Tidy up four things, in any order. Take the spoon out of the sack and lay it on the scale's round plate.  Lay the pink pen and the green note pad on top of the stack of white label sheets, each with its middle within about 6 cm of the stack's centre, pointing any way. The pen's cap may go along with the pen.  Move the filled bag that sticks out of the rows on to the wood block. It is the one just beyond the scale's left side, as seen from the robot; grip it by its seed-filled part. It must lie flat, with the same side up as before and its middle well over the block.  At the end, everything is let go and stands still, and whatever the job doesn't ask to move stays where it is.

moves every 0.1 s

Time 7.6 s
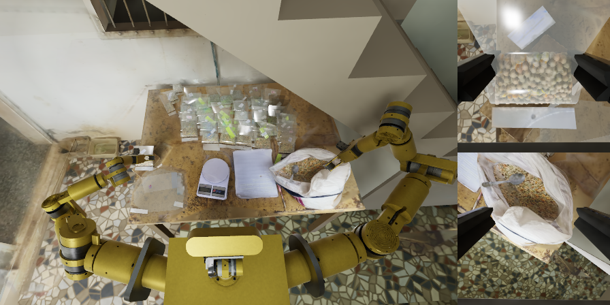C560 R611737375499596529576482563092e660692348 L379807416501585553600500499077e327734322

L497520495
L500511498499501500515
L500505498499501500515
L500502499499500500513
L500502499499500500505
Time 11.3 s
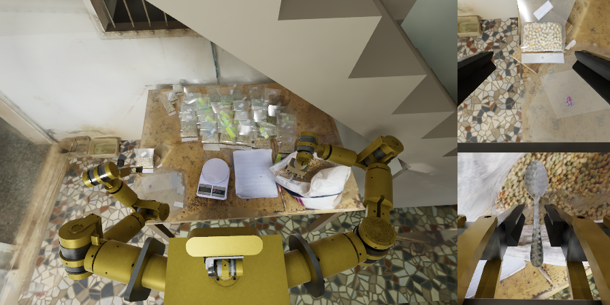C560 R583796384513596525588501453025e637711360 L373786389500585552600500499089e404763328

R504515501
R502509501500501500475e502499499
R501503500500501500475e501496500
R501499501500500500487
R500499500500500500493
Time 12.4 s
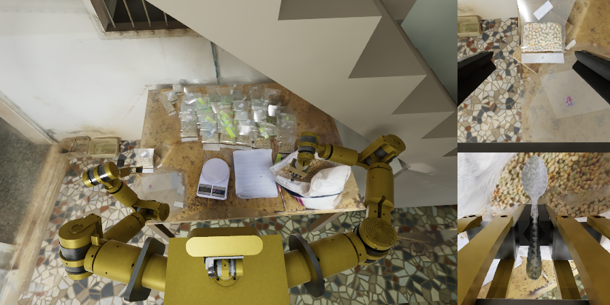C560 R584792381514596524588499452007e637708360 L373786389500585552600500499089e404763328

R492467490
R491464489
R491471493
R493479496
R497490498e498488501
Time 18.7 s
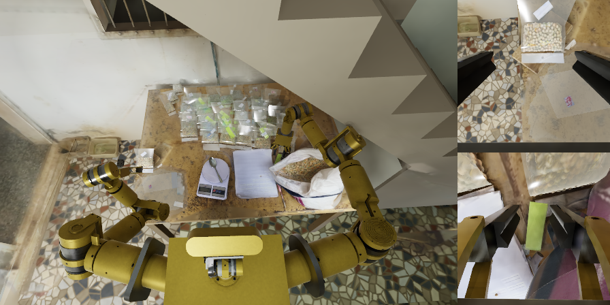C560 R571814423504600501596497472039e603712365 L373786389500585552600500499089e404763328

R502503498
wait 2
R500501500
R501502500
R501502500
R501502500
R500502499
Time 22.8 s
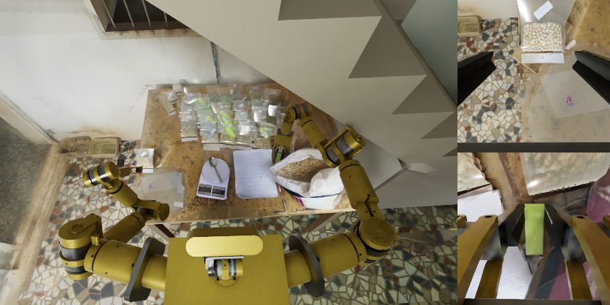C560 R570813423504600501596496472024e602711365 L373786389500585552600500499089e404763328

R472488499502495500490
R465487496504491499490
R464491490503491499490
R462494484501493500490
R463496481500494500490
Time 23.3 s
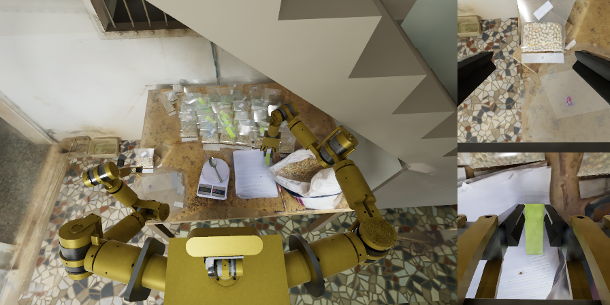C560 R552808418504600505599497484024e595711364 L373786389500585552600500499089e404763328

R463499478499496500490
R469506482499497501490
R475511486499497501490
R484513491
R489514494
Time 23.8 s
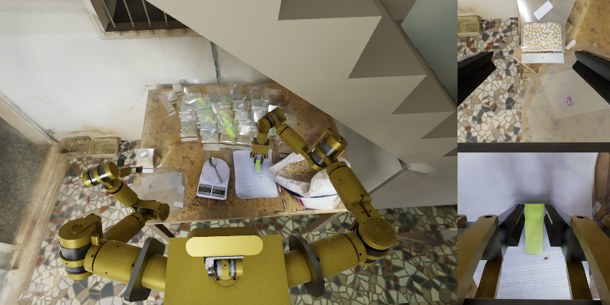C560 R539812410503600504599497489024e587713362 L373786389500585552600500499089e404763328

R495508497499500500516
R499502498499500500516
R499500499500500500515
hold
hold
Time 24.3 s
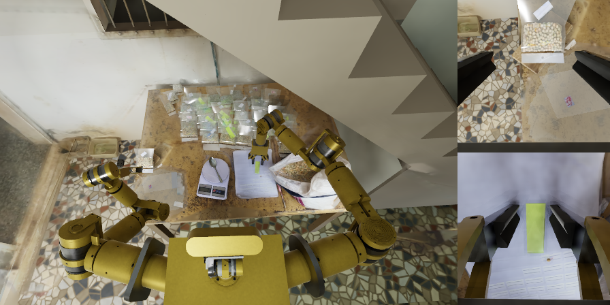C560 R539814410503600503599497488039e586713362 L373786389500585552600500499089e404763328

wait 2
R498490499
R496480497
R493474483500496499500
R491473469501492498500
R493483455501487497500
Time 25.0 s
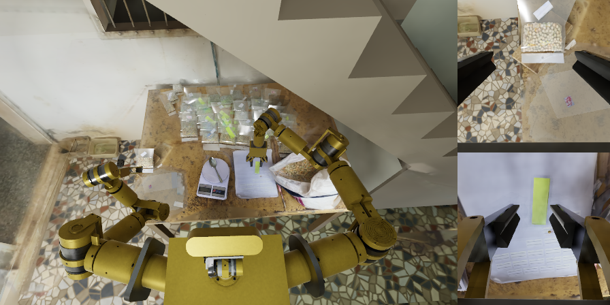C560 R535803399505600504600495496039e589712363 L373786389500585552600500499089e404763328

R495493445500484497500
R504498441500485498500
R512499441500487499500
R526501447498492500490
R535503451497495501490
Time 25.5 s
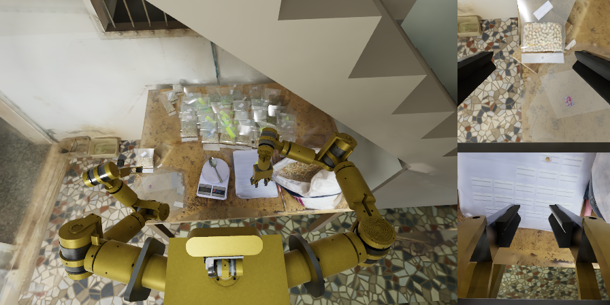C560 R542801368506600503598494518033e603717363 L373786389500585552600500499089e404763328

R544505458498498502484
R548506462497500503491
R547511474498501503491
R543515484498502502500
R536519493
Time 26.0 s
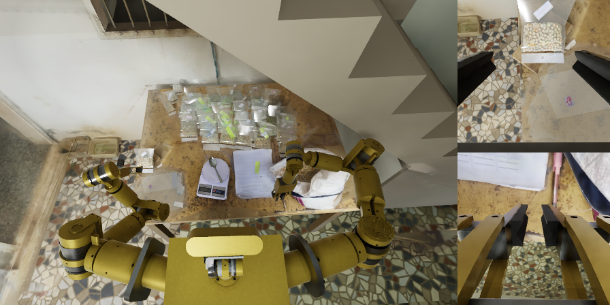C560 R564806353501600499598499518017e628721360 L373786389500585552600500499089e404763328

R529522502
R517519502
R509516501
R504509500
R502502499
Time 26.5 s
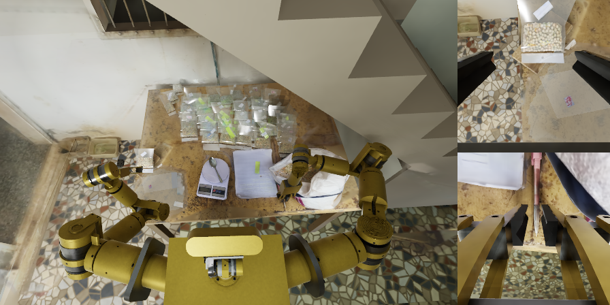C560 R570813354501600498598499518017e636724357 L373786389500585552600500499089e404763328

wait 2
R501501500
R501502500
R501502499
R501503499
hold
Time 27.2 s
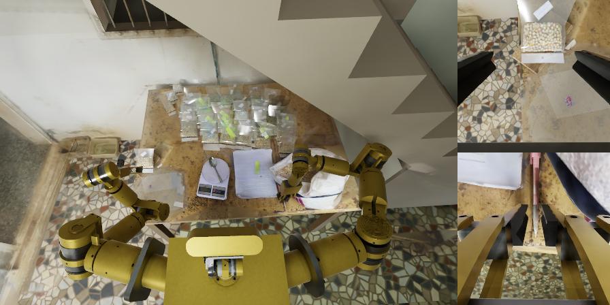C560 R570814354501600498598499518017e636724357 L373786389500585552600500499089e404763328

hold
R501502499e500495502
R501503499e500494502
R501501501
hold
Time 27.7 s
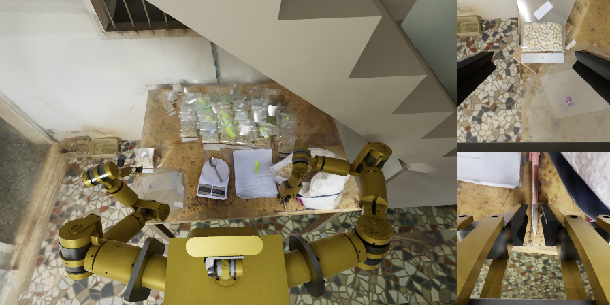C560 R571815354501600498598499518017e637723357 L373786389500585552600500499089e404763328

R500501500
R500502500
hold
R500502500
R500502500
R501502500e500495502
Re499494502
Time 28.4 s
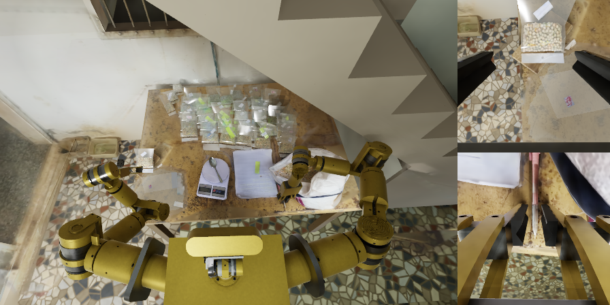C560 R571816354501600498598499518017e637722357 L373786389500585552600500499089e404763328

R501501501
R500502500
R500502499
R500500500
hold
R500500500
R500499499
hold
R500500500500500500483
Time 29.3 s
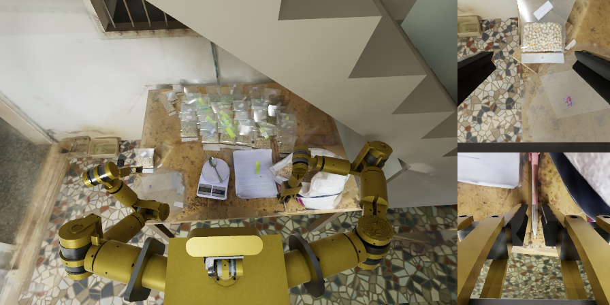C560 R571816354501600498598499518012e637722357 L373786389500585552600500499089e404763328

R500500500500500500483
R500500500500500500493
hold
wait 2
R500495499
R499490498
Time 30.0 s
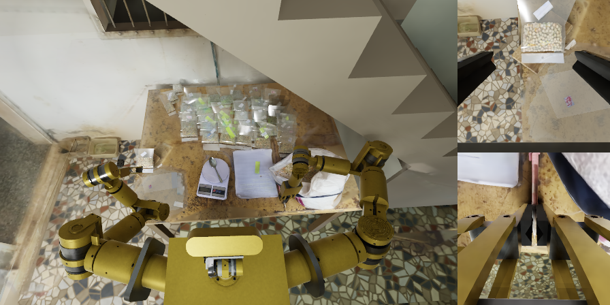C560 R571815353502600498598499518004e637721357 L373786389500585552600500499089e404763328

R498493500
R499498501
hold
hold
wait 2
R495497494
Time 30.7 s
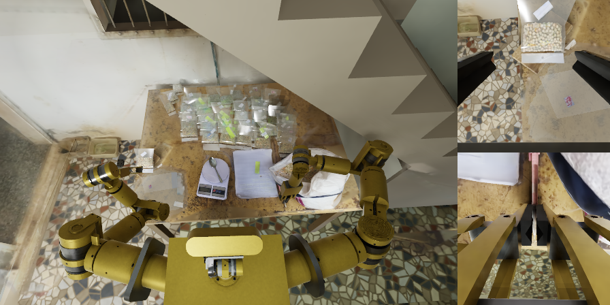C560 R571814353502600498598499517004e635721358 L373786389500585552600500499089e404763328

R491494488
R481490488
R473488490
R460487500502492498496
R452488509504487496496
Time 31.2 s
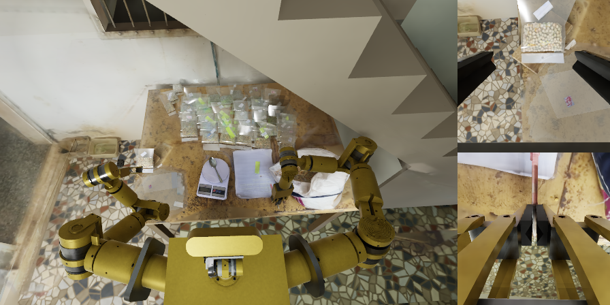C560 R558808350504600500597496524004e620720362 L373786389500585552600500499089e404763328

R447490519505485496496
R447492528505483495496
R459496540503491498496
R470499549
R481501554500505502496
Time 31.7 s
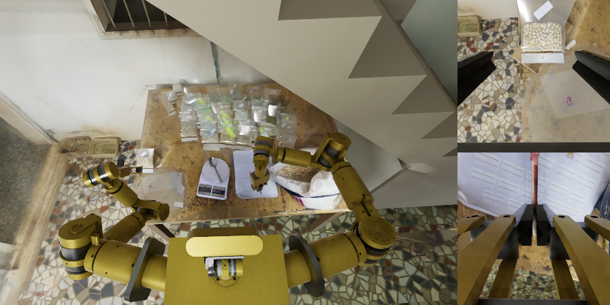C560 R537807370508599507592490539004e596716363 L373786389500585552600500499089e404763328

R485502555500508503496
R490509544500506503496
R490515531499504502496
R493516518
R495514508
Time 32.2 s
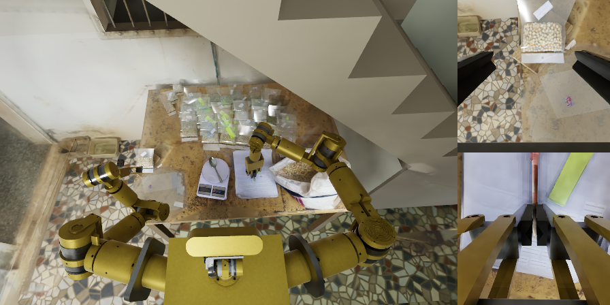C560 R531812389505600506595494532004e591716362 L373786389500585552600500499089e404763328

R497508502500500500523
R499502500500500500522
R500500500500500500518
hold
hold
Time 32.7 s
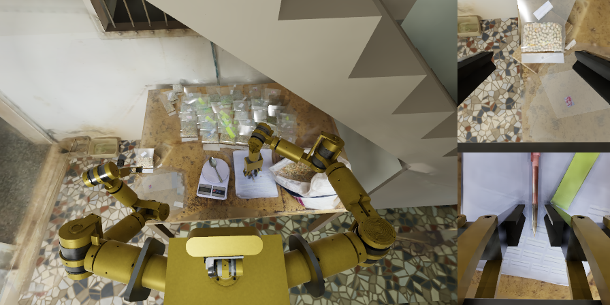C560 R530813389505600506595494532025e590716362 L373786389500585552600500499089e404763328

hold
R501489499
R501477497
R503468487501500500523
R506464477501500500523
R509467469500500500540
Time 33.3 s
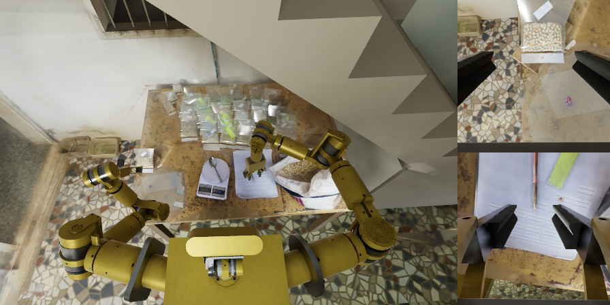C560 R532800380505600506595493531051e593712364 L373786389500585552600500499089e404763328

R511470463500500500532
R509477471501499500535
R507483480501499501519
R504492490500499501510
R501498499
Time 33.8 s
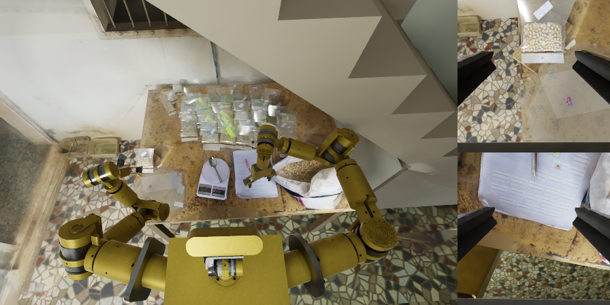C560 R536791368504600506595494532090e598708365 L373786389500585552600500499090e404763328

hold
hold
hold
hold
hold
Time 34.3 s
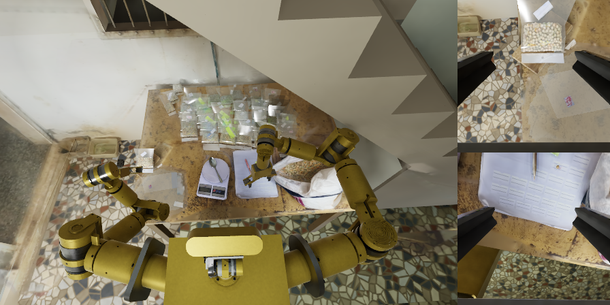C560 R536791368504600506595494532090e598708365 L373786389500585552600500499090e404763328

hold
hold
hold
hold
hold
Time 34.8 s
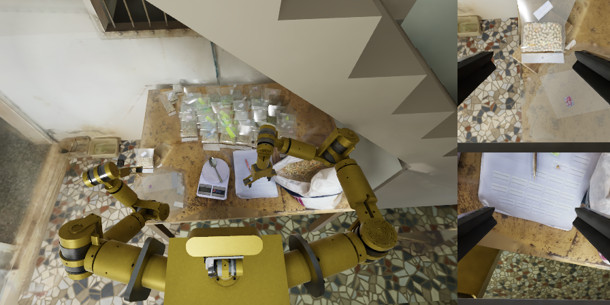C560 R536791368504600506595494532090e598708365 L373786389500585552600500499090e404763328

hold
hold
hold
hold
hold
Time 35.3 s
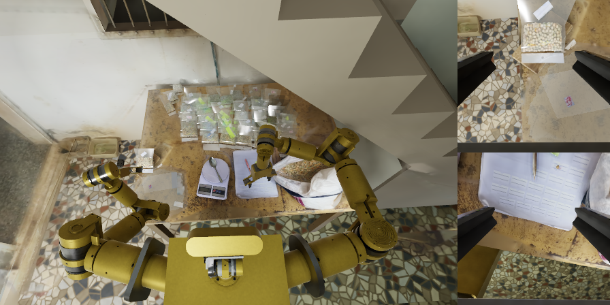C560 R536791368504600506595494532090e598708365 L373786389500585552600500499090e404763328

done
